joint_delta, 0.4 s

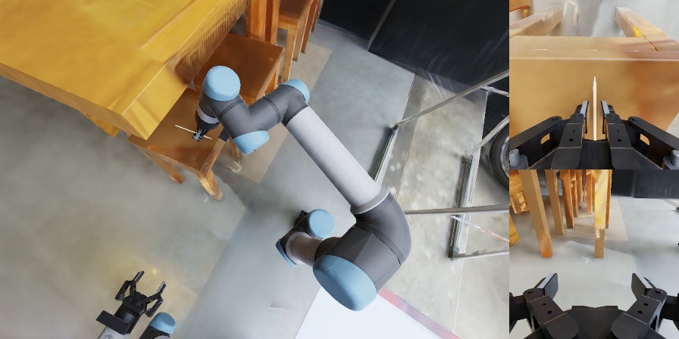R joints -185 -77 127 -168 -157 60, -472 -170 245, -10 93 -35, 99 10 0, 85. L joints -203 -100 88 -101 -79 -205, -527 332 480, -42 -4 -91, 9 -100 0, 15. Camera -187 79 1071, -18 34 -92, 88 47 0

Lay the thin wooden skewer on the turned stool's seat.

R500500500500500500501 L493490481529503494511
